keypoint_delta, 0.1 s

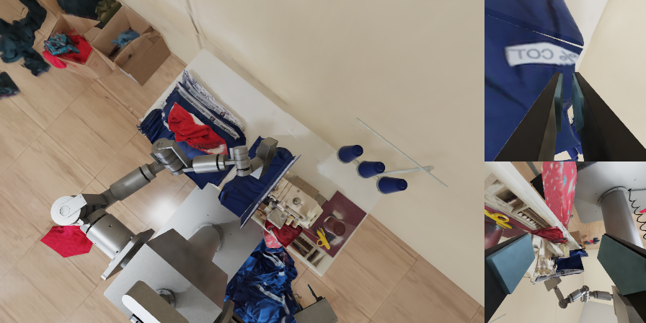R 262 1178 -442, -33 67 66, -89 1 -46, 70. L 139 1116 169, 47 80 37, 27 -53 80, 9. Camera 1308, 0 99 11, 100 0 0

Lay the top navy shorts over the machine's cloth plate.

R500500500504500502496500498 L501509499498504493503495507
